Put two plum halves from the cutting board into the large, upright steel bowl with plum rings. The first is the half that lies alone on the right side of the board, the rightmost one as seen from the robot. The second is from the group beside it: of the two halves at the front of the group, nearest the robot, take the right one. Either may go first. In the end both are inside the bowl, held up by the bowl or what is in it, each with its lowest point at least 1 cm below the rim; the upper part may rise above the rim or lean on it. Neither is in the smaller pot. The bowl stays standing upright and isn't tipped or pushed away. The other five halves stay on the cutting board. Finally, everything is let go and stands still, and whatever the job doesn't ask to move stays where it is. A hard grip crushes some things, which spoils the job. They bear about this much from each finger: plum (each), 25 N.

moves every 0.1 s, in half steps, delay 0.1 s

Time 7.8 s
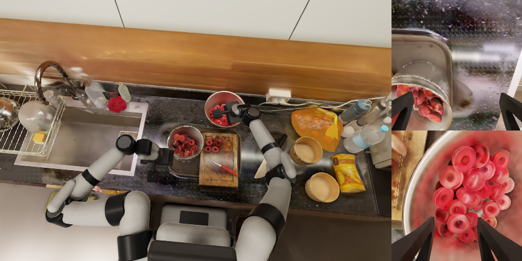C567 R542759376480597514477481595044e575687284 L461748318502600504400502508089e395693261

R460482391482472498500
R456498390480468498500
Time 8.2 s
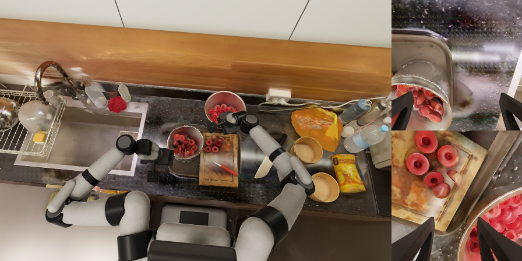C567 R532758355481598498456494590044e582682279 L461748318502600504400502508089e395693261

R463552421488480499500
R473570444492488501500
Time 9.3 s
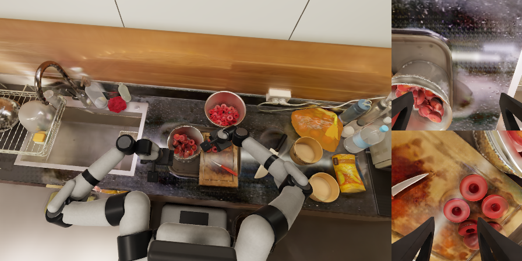C567 R526772342483598488447501585044e582688277 L461748318502600504400502508089e395693261

hold
R498510500
R498522498
R498538496
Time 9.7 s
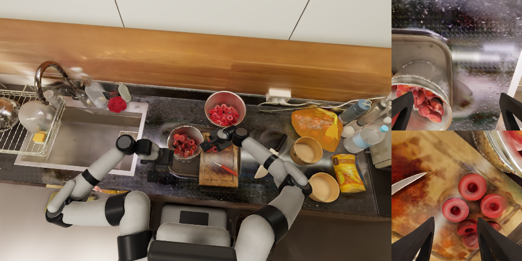C567 R526773342483598489447501585044e581688278 L461748318502600504400502508089e395693261

R498548496
R496542496
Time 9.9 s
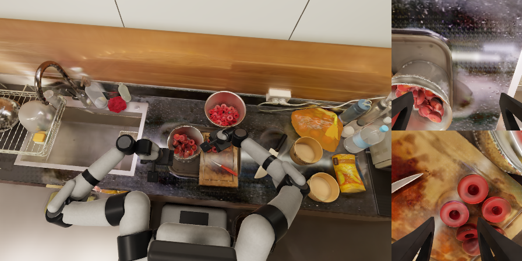C567 R526776342484598489447501585044e580690278 L461748318502600504400502508089e395693261

R495532494
R496514498500500502495
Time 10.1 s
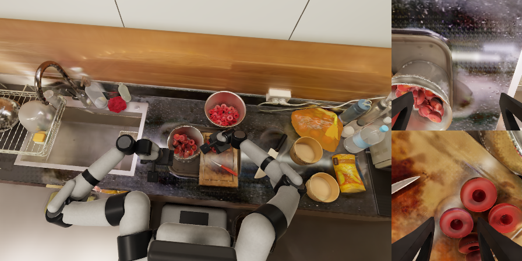C567 R526781342483598488447501585044e579693278 L461748318502600504400502508089e395693261

R498506498500500500495
R500502498500500500494
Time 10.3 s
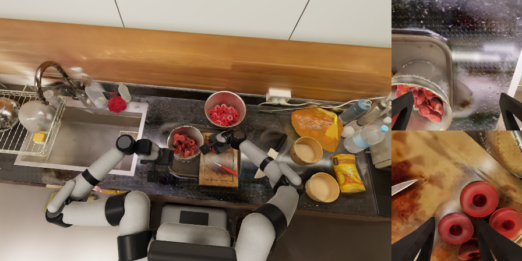C567 R526782342483598488447501585040e579693278 L461748318502600504400502508089e395693261

R500500498500500500494
R500500500500500500494
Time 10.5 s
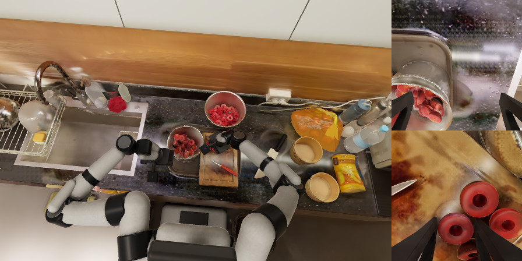C567 R526782342483598488447501585036e579693278 L461748318502600504400502508089e395693261

R500500500500500500494
R500500498500500500494
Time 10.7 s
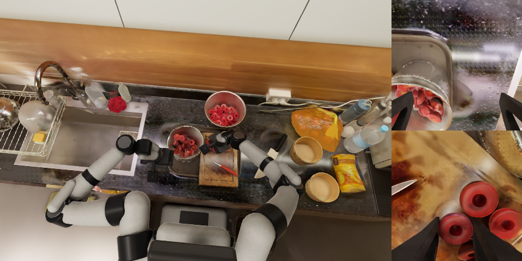C567 R526782342483598488447501585033e579693278 L461748318502600504400502508089e395693261

R500500500500500500494
R502500500500500500494
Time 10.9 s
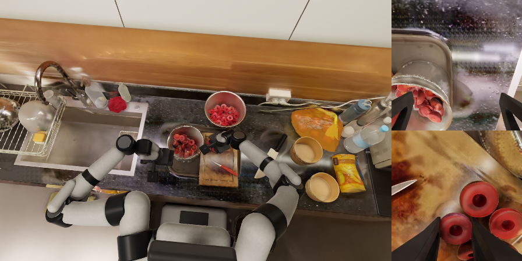C567 R526782342483598488447501585031e579693278 L461748318502600504400502508089e395693261

R500500500500500500495
R500500500500500500507
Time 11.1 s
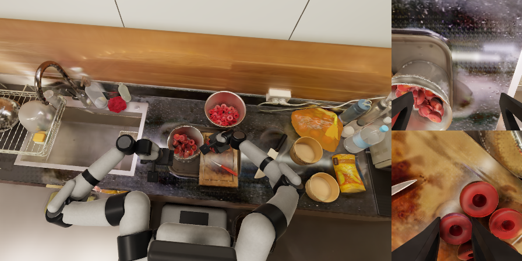C567 R526782342483598488447501585031e579693278 L461748318502600504400502508089e395693261

hold
hold
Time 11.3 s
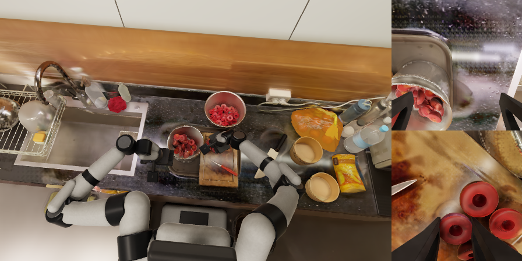C567 R526782342483598488447501585031e579693278 L461748318502600504400502508089e395693261

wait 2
R500488500
R500478502
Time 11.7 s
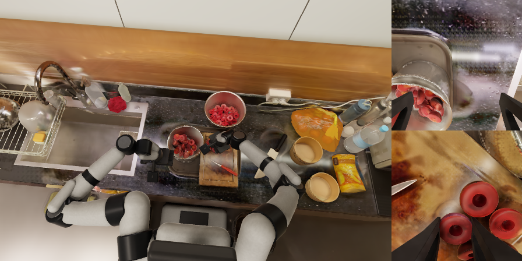C567 R526782342483598488447501585031e579693278 L461748318502600504400502508089e395693261

R499444508
R507418515502504500500
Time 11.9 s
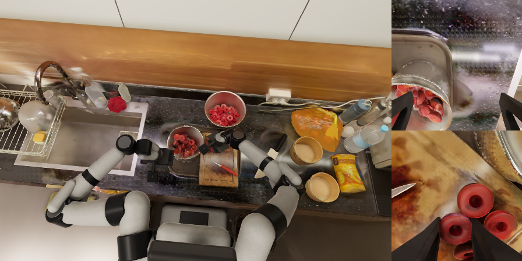C567 R524778342482598489446500584031e580691278 L461748318502600504400502508089e395693261

R513400535510510499500
R519394551514514501500
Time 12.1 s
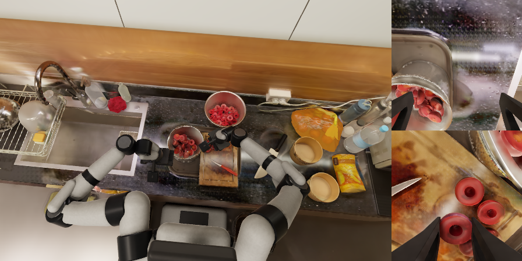C567 R525769345482598492448498586031e582687278 L461748318502600504400502508089e395693261

R525414574518516502500
R528434590520518502500
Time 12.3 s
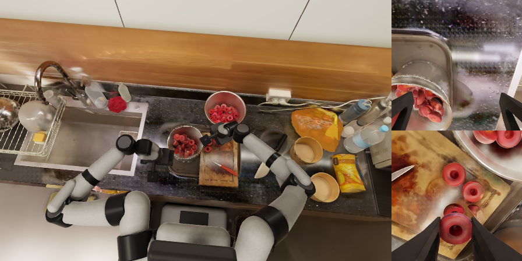C567 R527759351481598499452492588031e583683278 L461748318502600504400502508089e395693261

R531470602520520502500
R528492608520518502500
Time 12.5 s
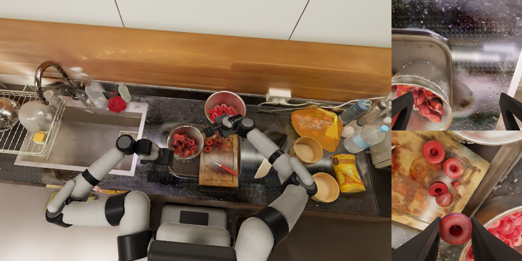C567 R531756359481598505458487590031e582682279 L461748318502600504400502508089e395693261

R517518603518514502500
R512540593514512503500
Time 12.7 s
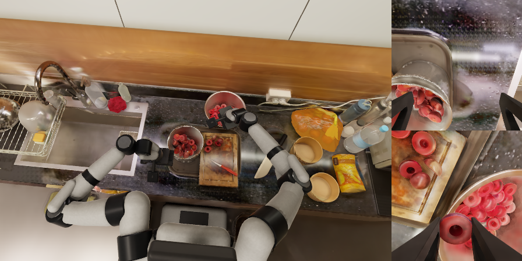C567 R536756373482597516465479591031e577685283 L461748318502600504400502508089e395693261

R504562564506508503500
R496570541
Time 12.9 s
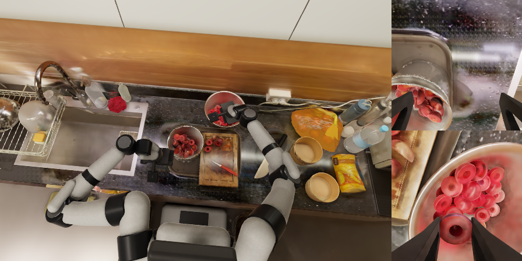C567 R538762381483596520469475592031e571688286 L461748318502600504400502508089e395693261

R488554519
R487536507
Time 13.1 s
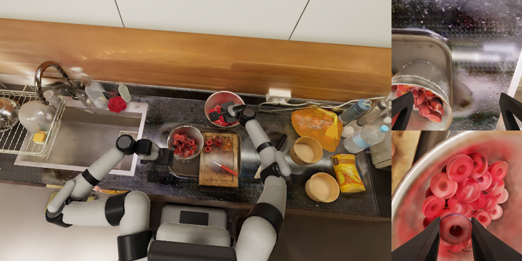C567 R539767382482597519469476592031e567691288 L461748318502600504400502508089e395693261

R488512505
R494502505
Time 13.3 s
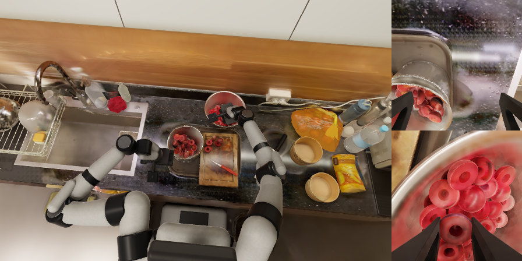C567 R537771383482597519469476592031e565692289 L461748318502600504400502508089e395693261

R498496504
hold
